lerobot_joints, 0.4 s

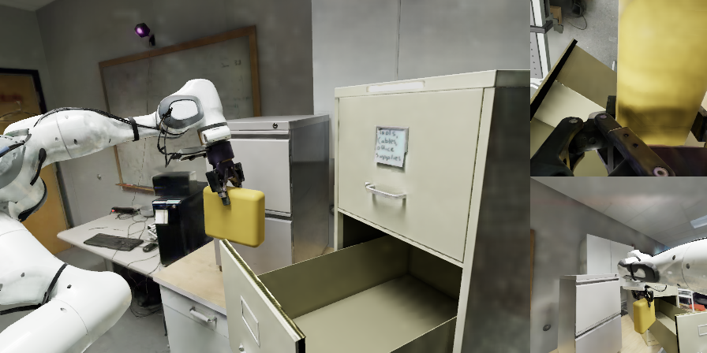R joints -77 -48 55 -114 24 90 55, 451 -31 477, 0 -27 -96, 99 10 -3, 61. Camera -165 -571 738, 80 55 -24, 56 -83 -5
{"j1.pos": -77.3, "j2.pos": -48.3, "j3.pos": 55.0, "j4.pos": -113.7, "j5.pos": 24.3, "j6.pos": 90.1, "j7.pos": 54.7, "grip.pos": 74}

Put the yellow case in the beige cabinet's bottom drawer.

{"j1.pos": -83.5, "j2.pos": -48.3, "j3.pos": 53.8, "j4.pos": -113.6, "j5.pos": 22.5, "j6.pos": 92.4, "j7.pos": 55.2, "grip.pos": 26}
